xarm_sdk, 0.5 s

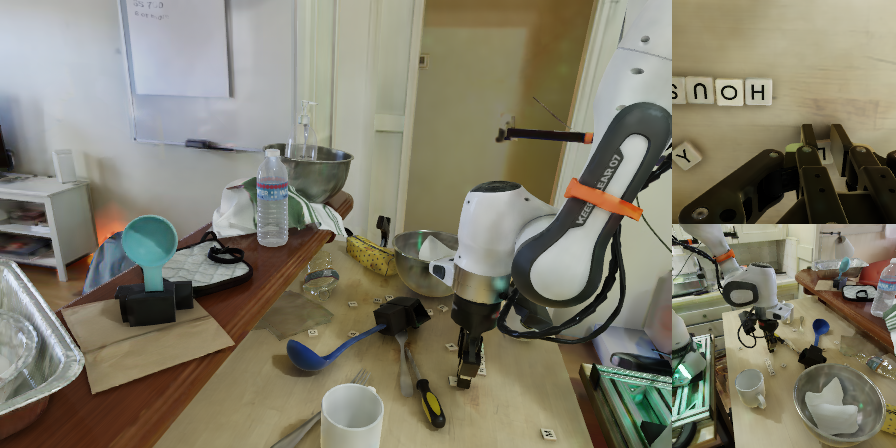R 347 -54 19, 0 0 -100, -2 100 0, 18. Camera 416 598 514, 24 -91 -34, -96 -27 4
arm.set_servo_cartesian([347.5, -53.8, 18.5, 179.9, 0.0, -178.8])
arm.set_gripper_position(170)

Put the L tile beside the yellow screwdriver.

arm.set_servo_cartesian([346.7, -48.7, 17.9, 179.8, 0.0, -179.4])
arm.set_gripper_position(78)
